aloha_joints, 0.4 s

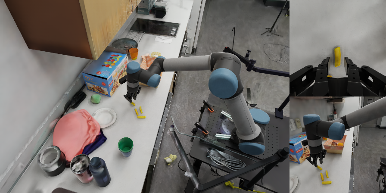R joints -170 -55 77 -118 -92 20, 702 245 245, 10 -2 -100, -18 -98 0, 30. Camera 141 890 1188, 39 -55 -73, -81 -58 0
[-2.975, -0.951, 1.337, -2.052, -1.606, 0.349, 0.35]

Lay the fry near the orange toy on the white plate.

[-2.977, -0.929, 1.356, -2.092, -1.606, 0.348, 0.35]
